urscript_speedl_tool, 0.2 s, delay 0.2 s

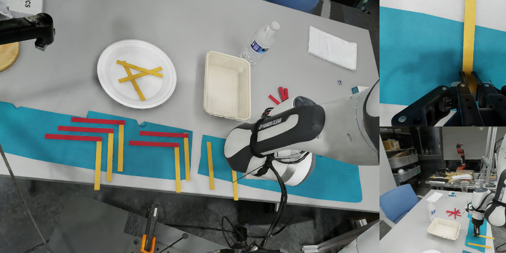R 417 847 291, 0 100 0, -100 0 -6, 11. Camera 865, 29 88 38, 95 -31 0

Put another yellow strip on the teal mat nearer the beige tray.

speedl(in_tool([0.000, 0.000, 0.000, 0.00, 0.00, 0.00]), a=5)
rq_move(180)
